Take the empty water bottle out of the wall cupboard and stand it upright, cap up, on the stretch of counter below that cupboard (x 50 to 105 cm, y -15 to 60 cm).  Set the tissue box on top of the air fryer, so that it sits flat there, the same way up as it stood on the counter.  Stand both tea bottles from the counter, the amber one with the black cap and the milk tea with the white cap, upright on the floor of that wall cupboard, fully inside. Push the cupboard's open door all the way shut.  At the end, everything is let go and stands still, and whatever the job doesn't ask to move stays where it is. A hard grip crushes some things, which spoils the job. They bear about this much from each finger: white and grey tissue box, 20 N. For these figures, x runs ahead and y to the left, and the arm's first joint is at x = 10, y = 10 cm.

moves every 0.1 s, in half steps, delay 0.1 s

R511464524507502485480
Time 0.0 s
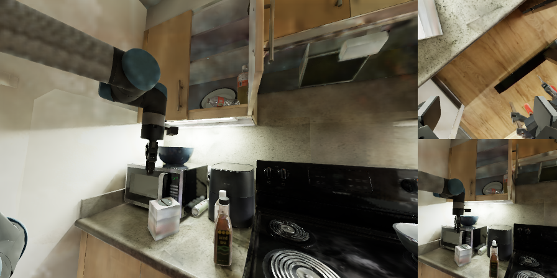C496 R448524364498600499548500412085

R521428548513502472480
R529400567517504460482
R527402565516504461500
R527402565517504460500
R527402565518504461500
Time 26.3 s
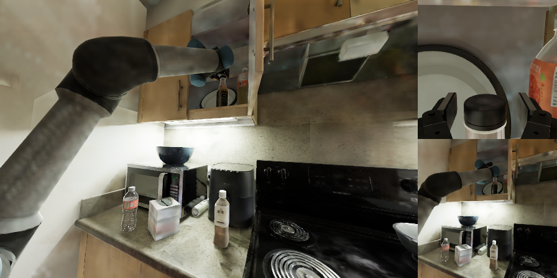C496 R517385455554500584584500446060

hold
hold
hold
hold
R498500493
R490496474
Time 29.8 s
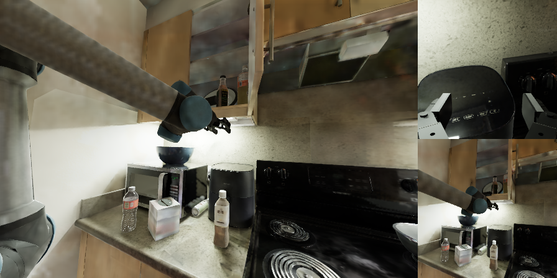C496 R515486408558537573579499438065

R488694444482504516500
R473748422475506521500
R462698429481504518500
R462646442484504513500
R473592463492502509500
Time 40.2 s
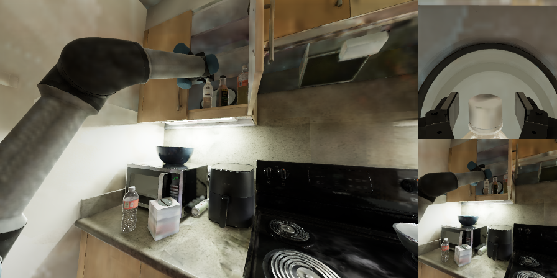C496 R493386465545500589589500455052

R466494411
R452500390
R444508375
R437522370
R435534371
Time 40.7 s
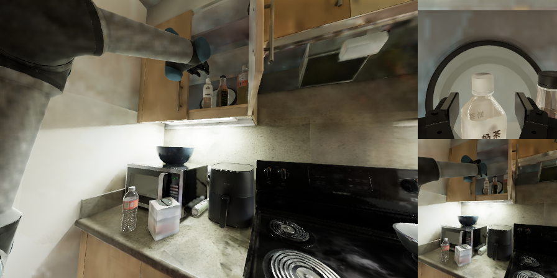C496 R484386443545500589589500455052

R434542381
R440544396
R451540420
R469530449
R489514478
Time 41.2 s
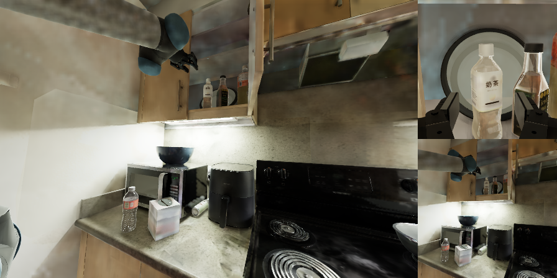C496 R471395420545500589589500455052

R499506494
hold
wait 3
R507516511
R522560530497504507500
R538628558492506514500
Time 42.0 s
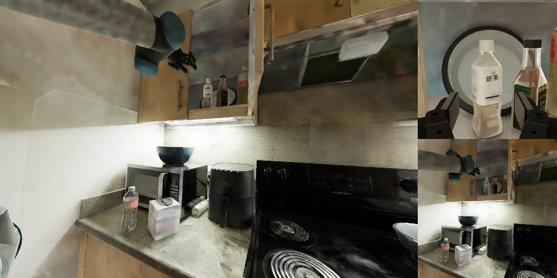C496 R470398419545500589589500455052

R546704583488512521500
R542768595486514524500
R523692564490510515500
R509720553486512517500
R490766538483514517500
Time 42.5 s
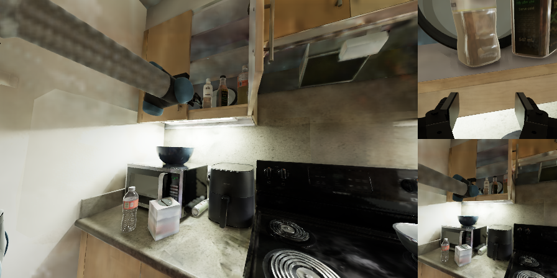C496 R478440434551513585585508447052

R488742534485514519500
R469746506485514516500
R451766478482518513500
R453740478483514512500
R445718451482514509500
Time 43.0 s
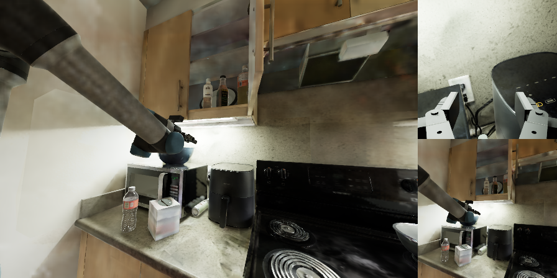C496 R472498436559531575576511436052

R433714421481514508500
R438692427482514506500
R444656414485512503500
R446638401486512502500
R431664368480514502500
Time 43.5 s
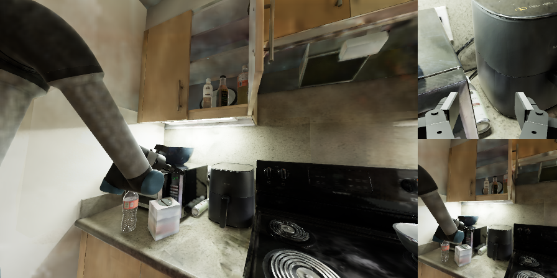C496 R460537421564542565569506428052

R450610393486512502500
R468564431490506500500
R487528469
R495510491
R498504499
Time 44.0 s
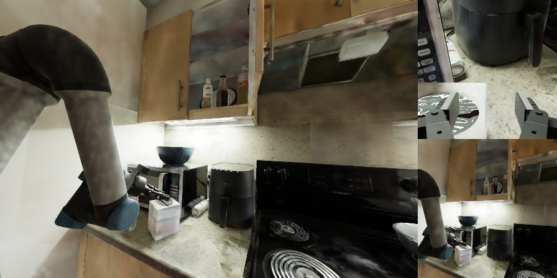C496 R452556403568547557564500423052

R498504499
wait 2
R505516509
R520544529
R532574546
R532570543
R518538525
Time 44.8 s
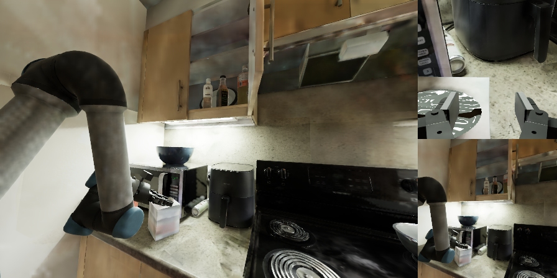C496 R455565407568547556564499423052

R508508509
R503496505
R503496505
R503498505
R503496505
R502498504
hold
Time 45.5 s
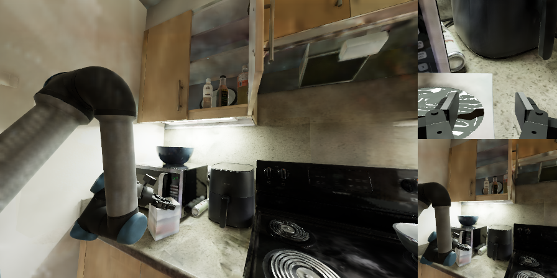C496 R456568409568547556564499423052

hold
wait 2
R500498500500500500462
R500498500500500500462
R500498500500500500464
R500500500500500500479
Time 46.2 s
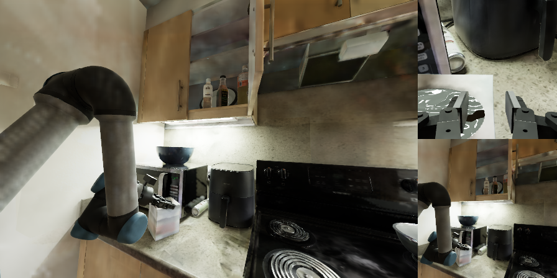C496 R456568409568547556564499423027

R500500500500500500494
hold
R500490500
R501482498
R502452476
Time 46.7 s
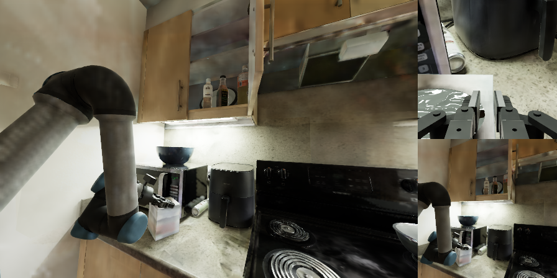C496 R456567409568547556564499423014

R502428453
R510406439
R519402444500498500500
R544402461500492500500
R563402473501488498500
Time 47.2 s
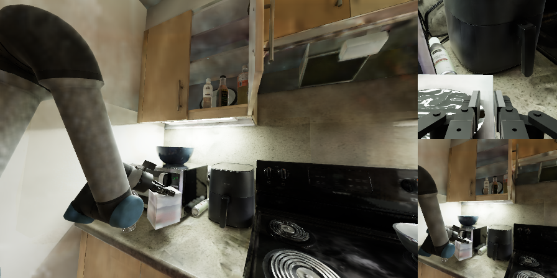C496 R459549401567547557565500424014

R583408492501486498500
R588410502501484498500
R597412511501484498500
R597408511503482500500
R597408511503484500500
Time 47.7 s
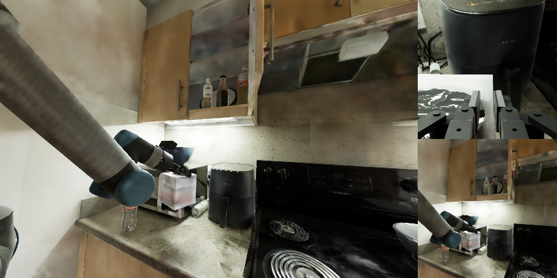C496 R478529400561545565573500432014

R597406511501482498500
R597408514503484497500
R598408512503482497500
R597408514504484498500
R597408511501482498500
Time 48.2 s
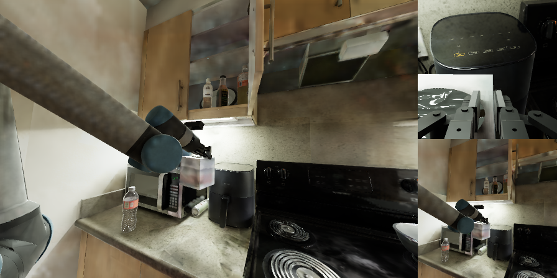C496 R500508403552543574582500443014

R597410514501484498500
R598410512501482498500
R564446510501490498500
R529478503
R500504500
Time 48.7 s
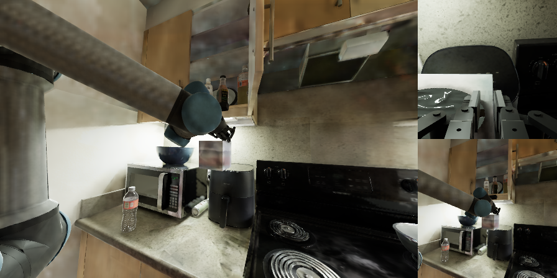C496 R519490405544541580588500452014

R500504500
R499504502
R500504500
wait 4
R507500511
R530494537
R560488576
R584486616
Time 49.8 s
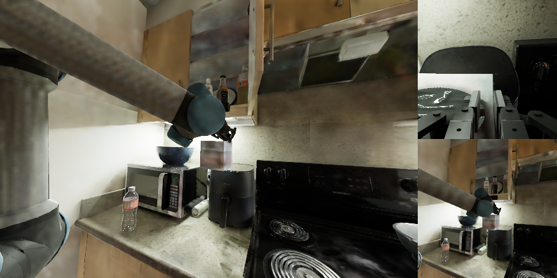C496 R522490409544542580588500452014

R593492643
R586502658
R572512653
R553518632
R531514589
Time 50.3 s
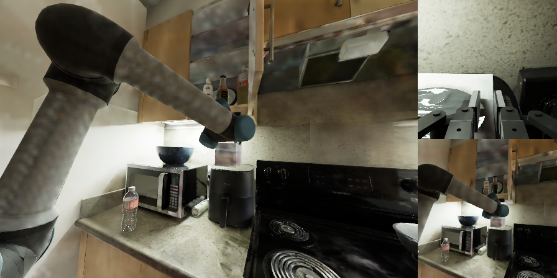C496 R540491440543542580588500452014

R512504543
R503498512
R502494501
R502494501
R502492501
R502492501
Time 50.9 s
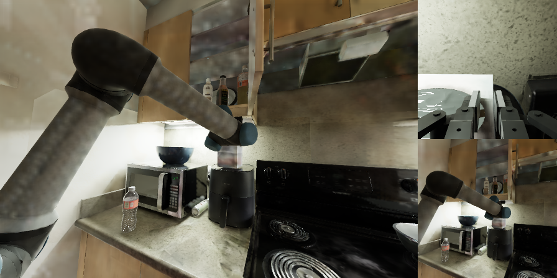C496 R543493448543542580588500452014

R500494500
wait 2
R500504500
R500512500
R500514500
R500516500
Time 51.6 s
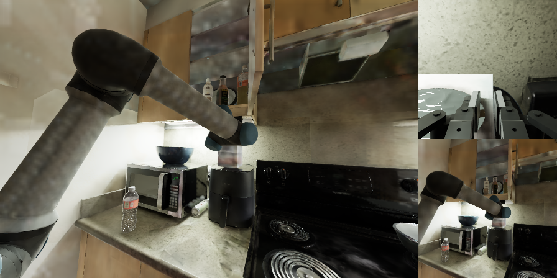C496 R543492448544541580588499452014

R500516500
R498520499
R498518499
R498516499
R500512500499500502530
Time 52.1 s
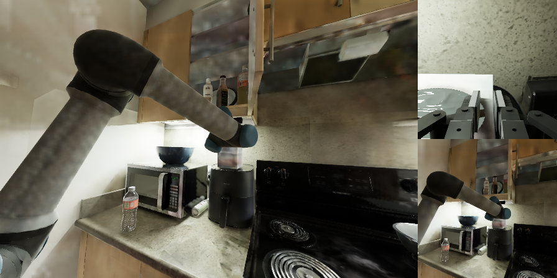C496 R543493448544541580588499452014

R500512500499500502530
R500512500499500502529
R498508499499500502516
R495490493507500498500
R492474488512500494500
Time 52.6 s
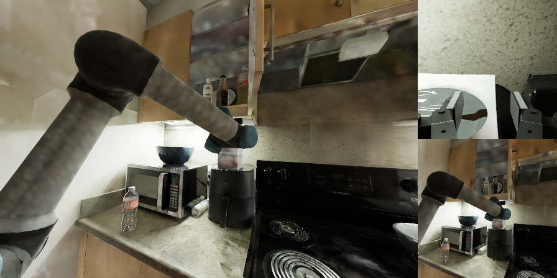C496 R543494448544541580588500452044

R488466480516500493506
R487472474515500491506
R487478474513500493506
R489478476512500492500
R491482482509502495500
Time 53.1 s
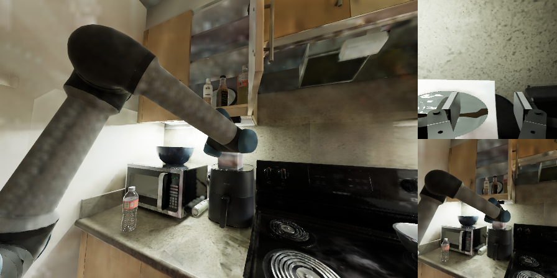C496 R540490445545531584588500452050

R487476474515502491517
R482468465519504489517
R477460456524504486533
R477460456524506486521
R484472472515504491517
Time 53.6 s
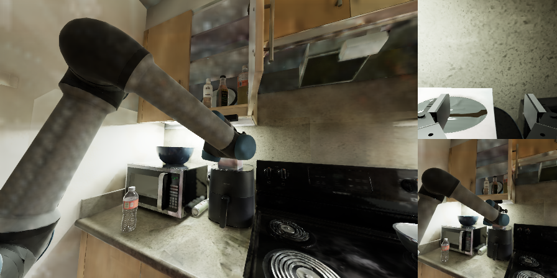C496 R537485438549516586587500450075

R491484485507502495500
R498492496
R498492496
R500494497
R500494497
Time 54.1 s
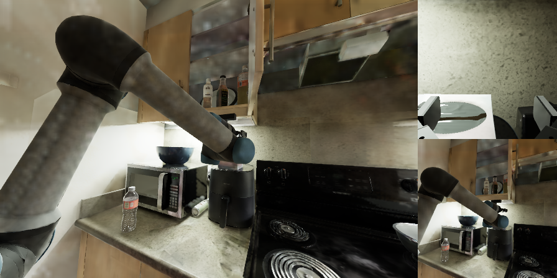C496 R536483436551511586586500449085

R501496498
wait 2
R510494490503500500500
R538486466512502497500
R576478428522504495500
R606476390532506489500
R617480361533506485500
R610488340531504481500
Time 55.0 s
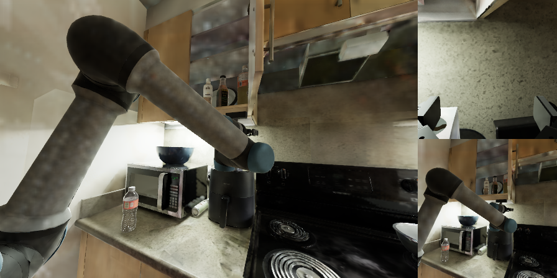C496 R549479421553496585585503447085

R594500335525502482500
R573510345519502482500
R552518375513502484500
R532516418506500489500
R516510464
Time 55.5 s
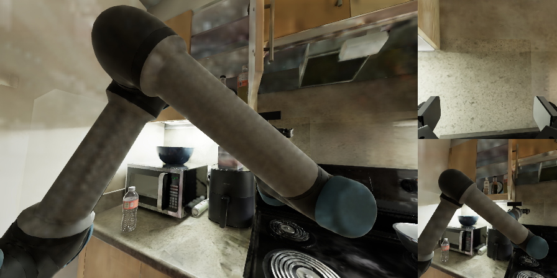C496 R566480388552475581584501446085

R508502491
R504500501
R504500501
R504502501
R504502501
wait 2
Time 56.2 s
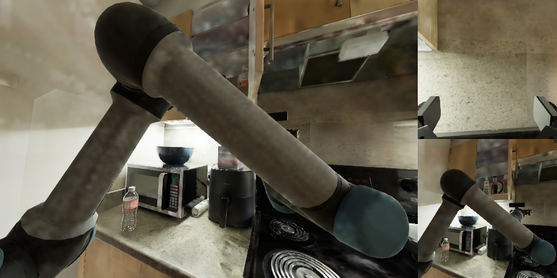C496 R567481385552474582584500446085

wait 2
R500466500515500491500
R500432500528500481500
R499406502538500474500
R499408502537500476500
R499408502539500477500
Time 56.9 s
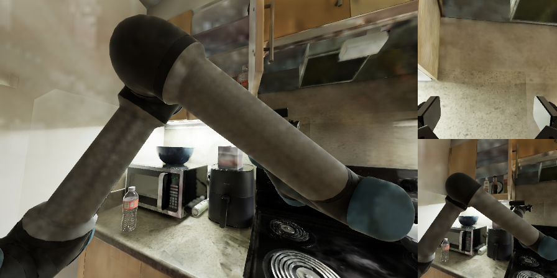C496 R567469385548456576584499446085

R498408499539500477500
R489420501535500479500
R476434504528500481500
R469464506516500490500
R469484506507500495500
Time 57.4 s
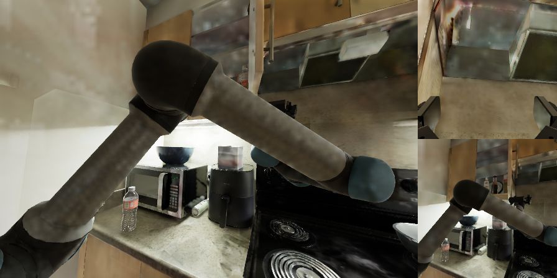C496 R565451386539431561584500446085

R469500506
R468498508
R467498507
R467498507
R464496507
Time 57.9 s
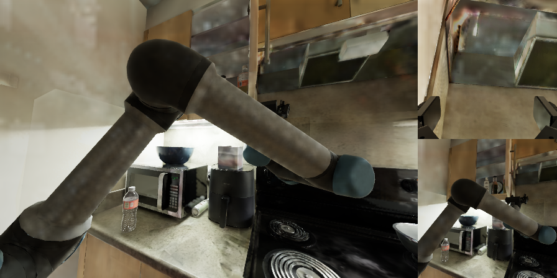C496 R559450387538429560584500446085

R464496507
R462496506
R461496507
R463496508
R463494508
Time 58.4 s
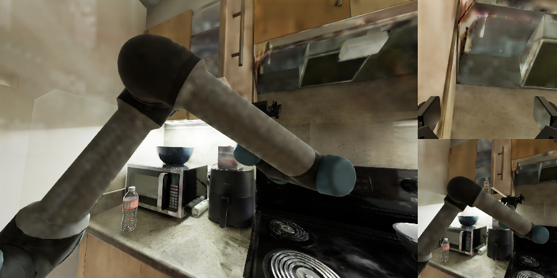C496 R553451388538429560584500446085

R464494510
R464492510498504496500
R464492510495508493500
R463490508495512491500
R464490510493512489500
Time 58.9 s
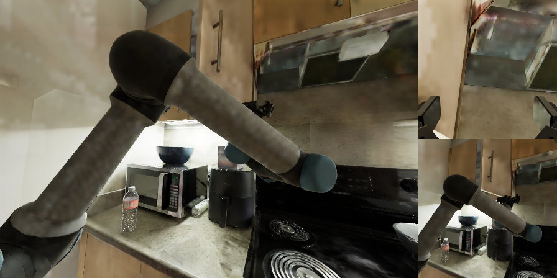C496 R546450391538429560582497443085

R466490511493512489500
R467490512492514488500
R467492512492514488500
R467490515493516487500
R467492515493514487500
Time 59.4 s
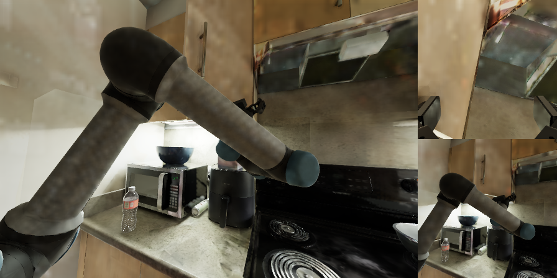C496 R540448393538429560575486435085

R469490516493516487500
R469492516490514487500
R471492517490516487500
R471492517490516487500
R472492519490516487500
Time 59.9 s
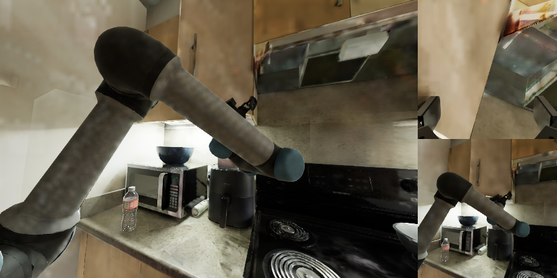C496 R535446397538429560565474428085

R474492520490516487500
R474492523490516487500
R474492523491516485500
R477492522491516485500
R477492522491518485500
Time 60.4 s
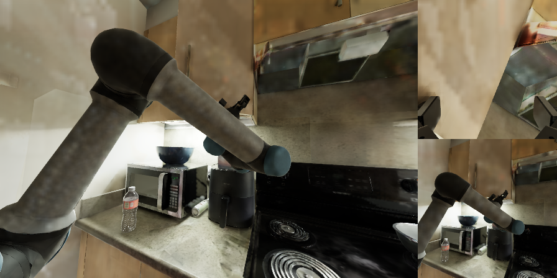C496 R530445401538429560552463423085

R478492524491518485500
R478492524490518484500
R480490525490518484500
R482492526490520484500
R482490526490520484500
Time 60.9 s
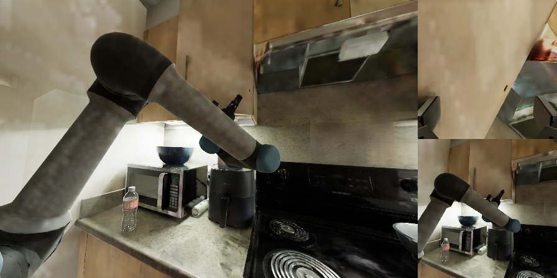C496 R526443407538429560535452420085

R484492526488520483500
R486492527488520483500
R486492527488520483500
R487494528488520483500
R487494528489520481500
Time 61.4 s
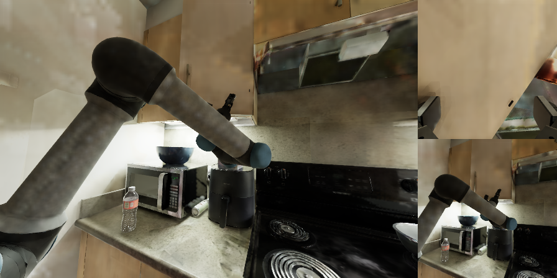C496 R523442412538430560516441421085

R489496530489522481500
R489496530489522481500
R491496531488522483500
R492496529488520483500
R494498526490516487500
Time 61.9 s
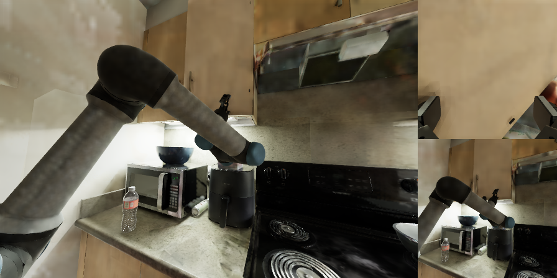C496 R521441419538429559493434425085

R498500524493510489500
R501500521495508493500
R501500521495508493500
R500500513497506497500
R501500508
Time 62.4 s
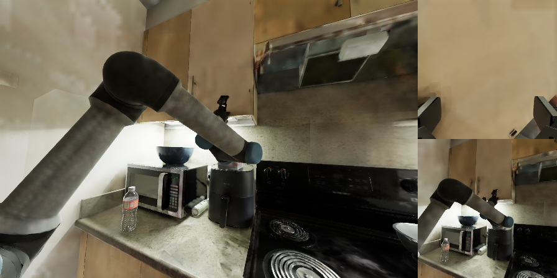C496 R521440423538429559482431430085

hold
hold
R491488482
R483476463
R477466448
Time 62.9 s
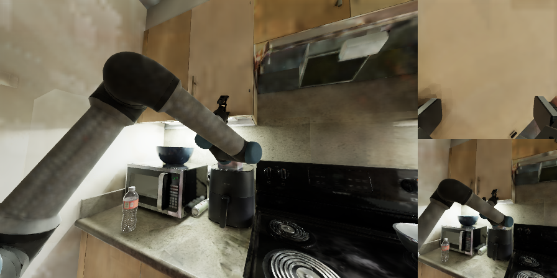C496 R521439422538429559482431430085

R476464447
R476464447
R475464444
R485478465
R492490481
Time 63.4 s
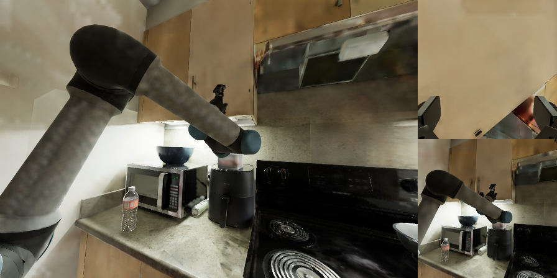C496 R516431411538429559482431430085

hold
hold
hold
hold
hold
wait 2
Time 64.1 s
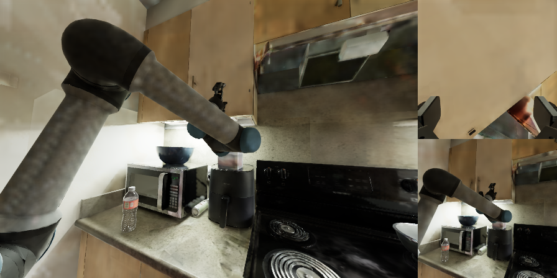C496 R515431410538429559482431430085

hold
hold
hold
hold
hold
